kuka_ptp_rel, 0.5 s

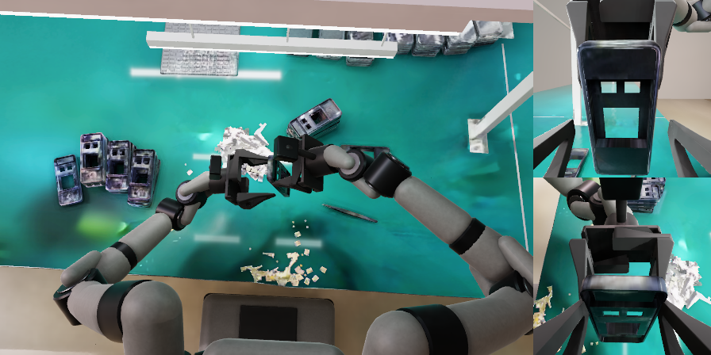R joints -39 58 -46 -128 32 31 -46, 391 10 239, -1 75 -66, 100 2 0, 54. L joints -15 43 -49 -88 58 -41 -69, 389 25 194, 3 -94 34, -100 -3 0, 75. Camera 76 19 1169, 31 1 -95, 7 -100 1

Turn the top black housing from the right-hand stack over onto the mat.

R: GRIP(44.1)
L: PTP_REL {A1 -0.19, A2 -0.26, A3 -0.36, A4 -0.34, A5 -0.45, A6 0.11, A7 0.89}
L: GRIP(73.6)
